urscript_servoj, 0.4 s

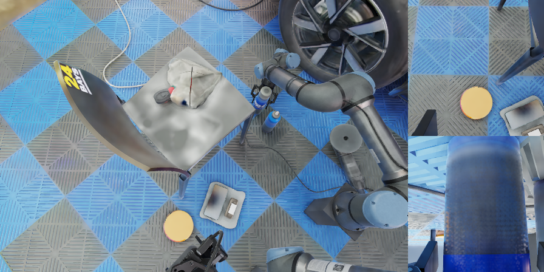R joints -111 -177 -40 -106 131 25, 606 -427 85, -33 83 -46, -93 -37 0, 78. L joints -44 -53 -110 -84 71 40, 370 299 756, 49 3 -87, 3 -100 -2, 88. Camera 400 207 1383, 22 -21 -95, -70 -72 0
servoj([-1.9415, -3.0863, -0.6962, -1.8505, 2.2778, 0.4446]) # right
rq_move(28) # right
servoj([-0.7694, -0.9261, -1.9232, -1.4675, 1.2414, 0.6922]) # left
rq_move(0) # left

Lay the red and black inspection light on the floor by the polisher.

servoj([-1.9538, -3.1032, -0.6264, -1.9129, 2.2669, 0.4352]) # right
